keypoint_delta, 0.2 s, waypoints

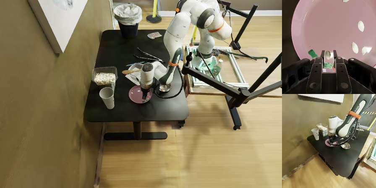R 32 1021 729, -3 100 4, 18 -3 98, 20. Camera 1037, 0 80 60, 100 0 0

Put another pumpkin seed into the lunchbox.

R498501499499500496500500504
